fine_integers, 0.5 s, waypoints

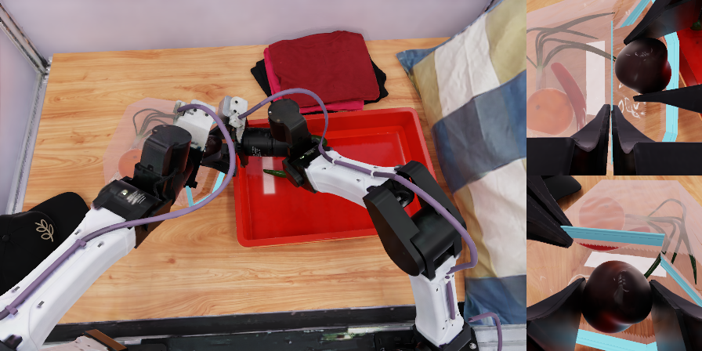R 405 112 125, 16 98 -14, 99 -17 -1, 58. L 368 147 166, 79 -15 -59, -34 -92 -21, 1. Camera 11 17 866, 40 -2 -92, -5 -100 0
40461,11224,12538,-14463,-12144,-12454,5806,36794,14733,16599,-27014,6319,-14005,149

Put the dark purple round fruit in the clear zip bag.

40172,11302,12535,-14254,-12264,-12324,2265,36794,14719,16607,-27004,6306,-14010,0
